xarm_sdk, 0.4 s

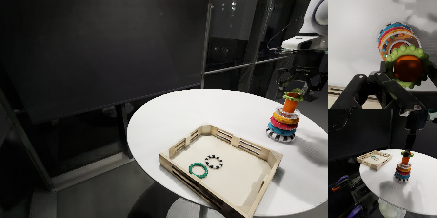R 520 -135 187, 0 1 -100, -93 -38 0, 65. Camera 283 556 444, 77 -42 -47, -50 -87 -4
arm.set_servo_cartesian([519.5, -134.6, 187.1, 180.0, 0.4, -67.9])
arm.set_gripper_position(627)

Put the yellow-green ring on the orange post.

arm.set_servo_cartesian([518.5, -134.7, 151.9, 180.0, 0.4, -67.9])
arm.set_gripper_position(431)
